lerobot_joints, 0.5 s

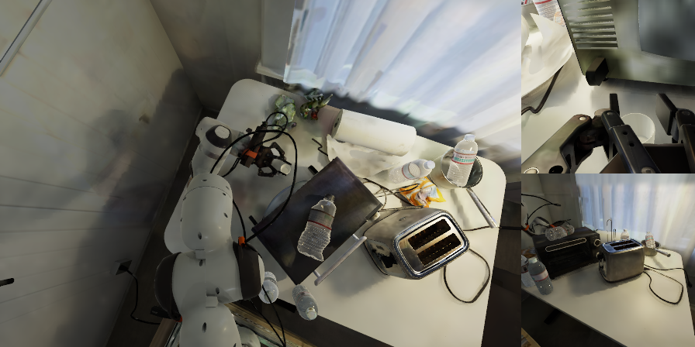R joints 32 66 0 -64 -58 81 -29, 636 128 66, 5 -95 -32, -98 2 -20, 40. Camera 415 122 898, 19 10 -98, 43 -90 -1
{"j1.pos": 32.0, "j2.pos": 65.8, "j3.pos": 0.4, "j4.pos": -63.9, "j5.pos": -57.8, "j6.pos": 80.9, "j7.pos": -29.3, "grip.pos": 46}

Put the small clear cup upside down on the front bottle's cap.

{"j1.pos": 31.0, "j2.pos": 65.4, "j3.pos": 1.0, "j4.pos": -64.9, "j5.pos": -58.3, "j6.pos": 82.5, "j7.pos": -38.1, "grip.pos": 65}
